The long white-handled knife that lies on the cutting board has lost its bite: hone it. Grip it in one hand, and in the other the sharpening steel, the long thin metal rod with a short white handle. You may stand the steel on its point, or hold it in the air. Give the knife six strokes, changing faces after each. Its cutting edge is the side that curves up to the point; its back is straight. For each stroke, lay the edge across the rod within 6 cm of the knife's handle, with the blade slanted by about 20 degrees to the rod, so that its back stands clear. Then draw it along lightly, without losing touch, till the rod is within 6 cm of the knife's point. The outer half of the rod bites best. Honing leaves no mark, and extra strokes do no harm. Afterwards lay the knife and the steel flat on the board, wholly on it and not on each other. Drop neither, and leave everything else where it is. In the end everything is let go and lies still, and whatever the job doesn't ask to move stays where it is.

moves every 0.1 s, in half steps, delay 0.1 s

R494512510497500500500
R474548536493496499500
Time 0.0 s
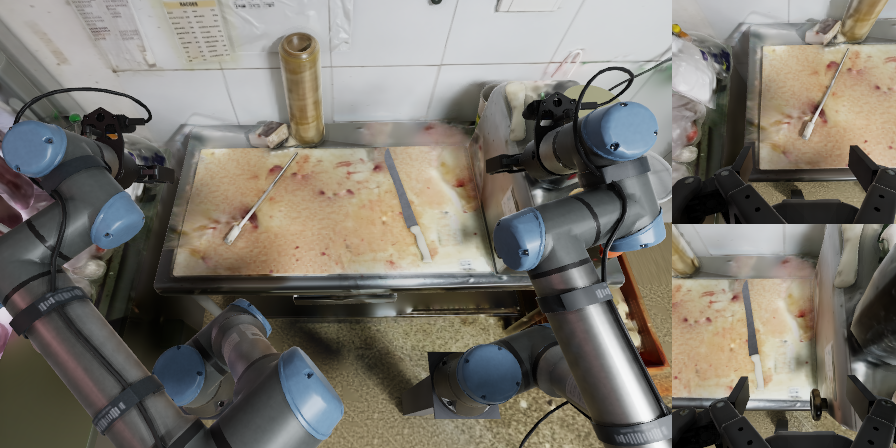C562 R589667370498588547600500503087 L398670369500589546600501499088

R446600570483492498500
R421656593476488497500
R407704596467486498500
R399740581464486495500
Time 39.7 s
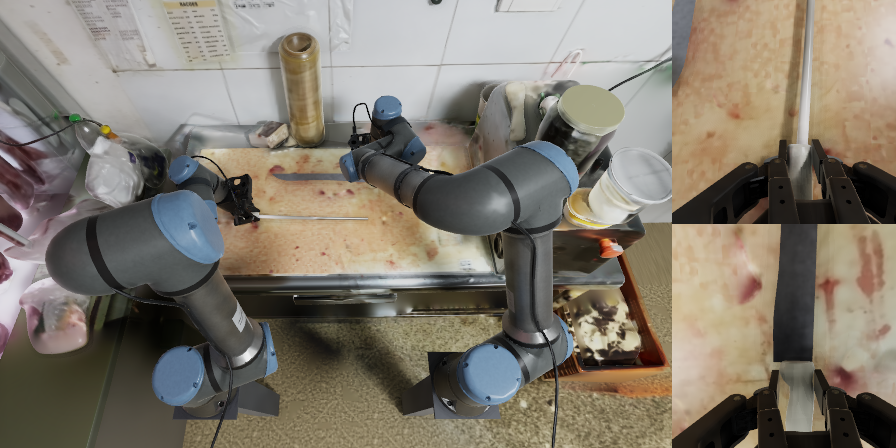C562 R528766437496600500499500600034 L432765400540591509506507400025

R497506497 L503504497494498500490
R496506499 L503504497
R496504499501498499490 L504504498496498499490
R497506497 L504504498496498499490
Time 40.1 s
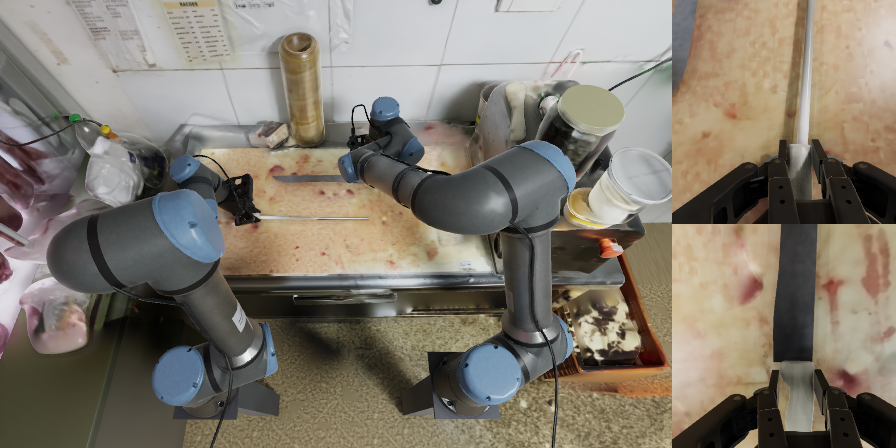C562 R528767436497600500498500600034 L432766400540591507507505400025

R497506497 L504504498
R497506497500500497490 L503504497496498499490
R496506499 L504504498
R496506496 L504504498496498499490
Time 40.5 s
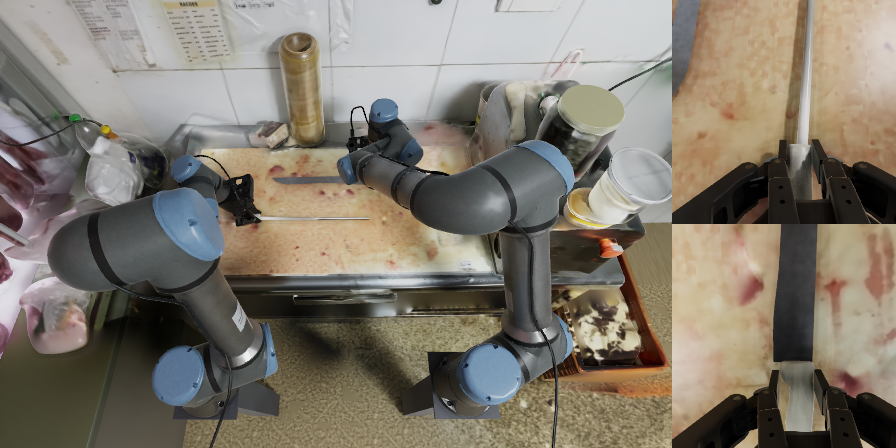C562 R528768436499600500498500600034 L433766400541591506509502400025

R496504499499498499490 L504504498
R497502497
hold
hold
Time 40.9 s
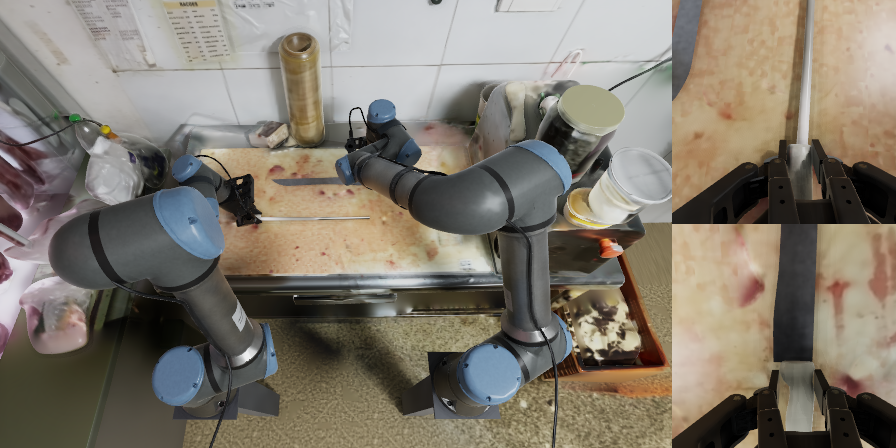C562 R527769436500600500497500600034 L433767399541591505510501400025

hold
R499500499500500500540 L501500499499500499540
R499500499500500500540 L500500500499500499540
R500500500500500500540 L500500500499500499540
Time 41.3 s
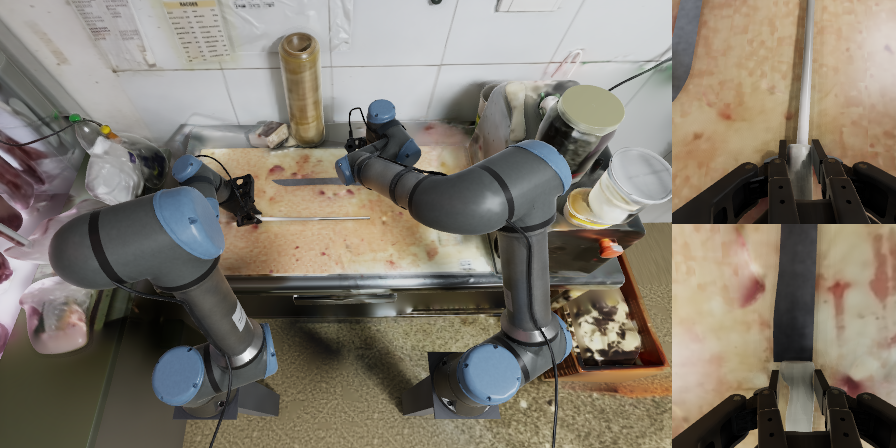C562 R527769436500600500497500600038 L433767399541591504510500400029

R500498500500500500540 L499498501500500500540
R500492500500500500534 L500490500500500500540
R500484500500500500522 L500484500500500500532
R499458501500500500510 L499458501500500500520
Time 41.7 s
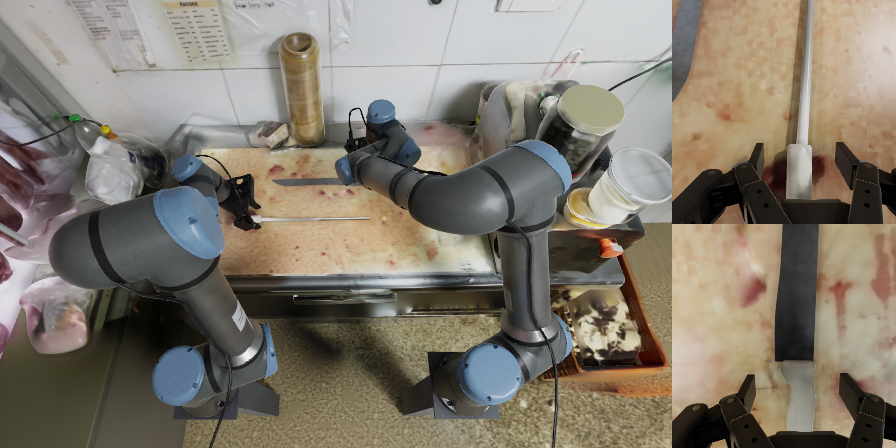C562 R527768435500600499497501600083 L433766399541591504509500400074

R499436501 L499438501500500500508
R499404501 L499404501
R499386501 L500388500
R499382501 L499384501
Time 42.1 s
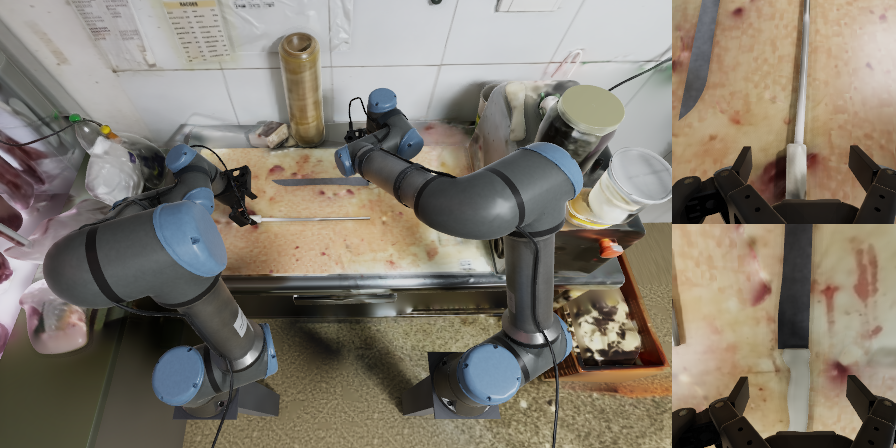C562 R527756435500600499497501600088 L433755399541591504509500400088

R499392501 L499392501
R499422501 L500420500
R499440501 L500440500
R500472500 L500472500
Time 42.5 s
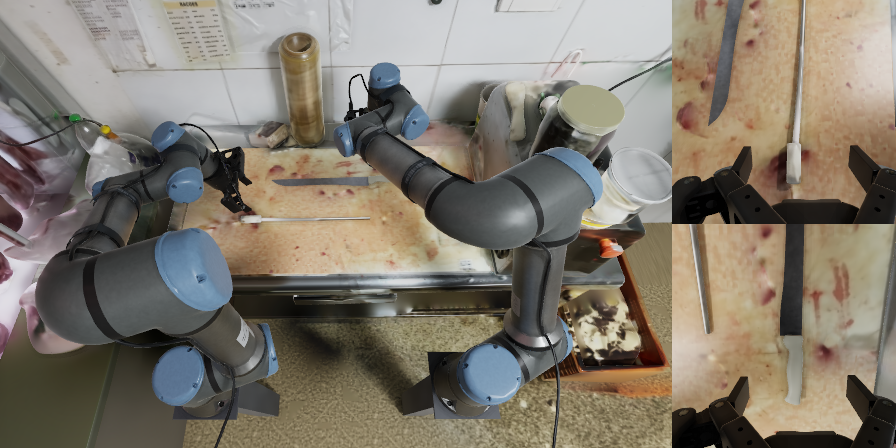C562 R527739436500600499497501600088 L433737399541591504509500400088

R500486500 L499486501
hold
hold
hold
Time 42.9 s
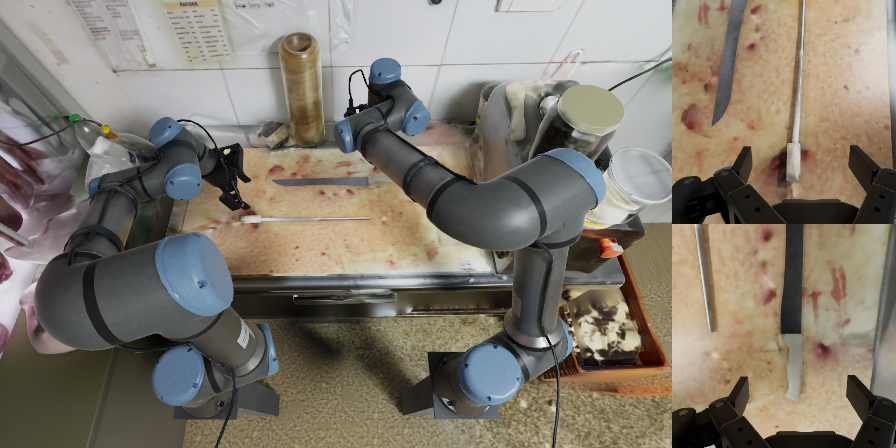C562 R527736436500600499497501600088 L433735399541591504509500400088

hold
hold
hold
hold
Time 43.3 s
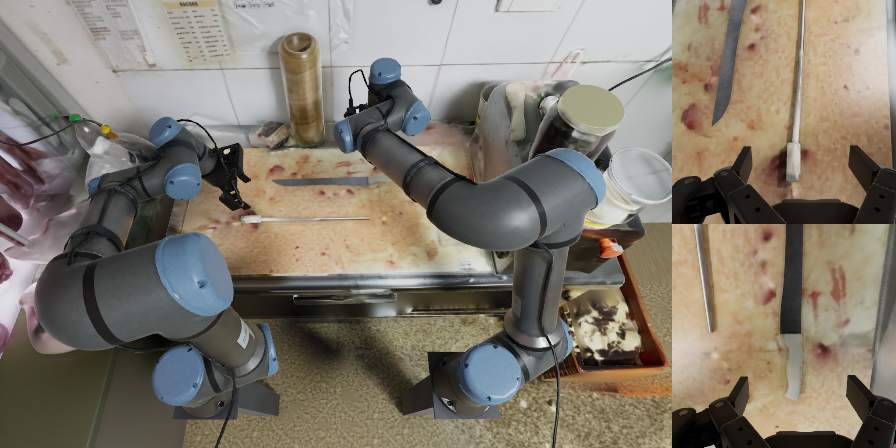C562 R527736436500600499497501600088 L433735399541591504509500400088

hold
hold
hold
hold
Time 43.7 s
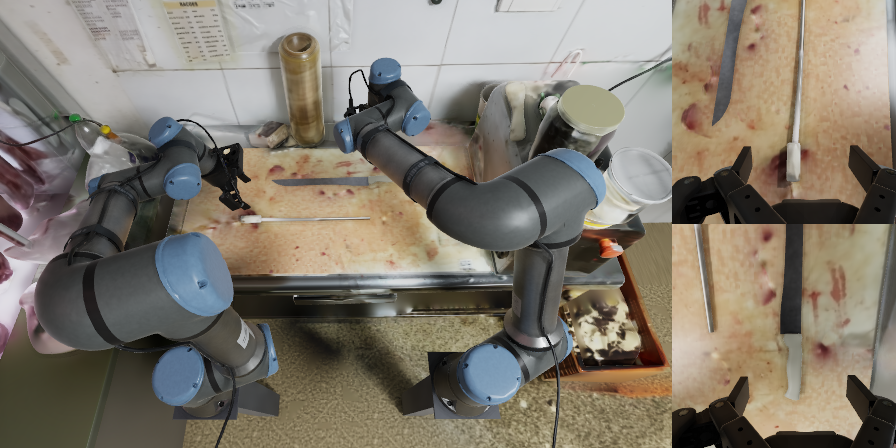C562 R527736436500600499497501600088 L433735399541591504509500400088

hold
hold
hold
hold
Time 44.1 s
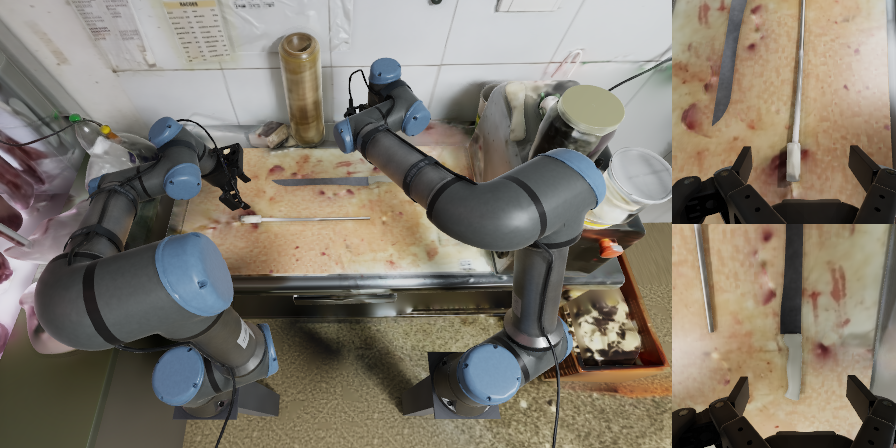C562 R527736436500600499497501600088 L433735399541591504509500400088

done
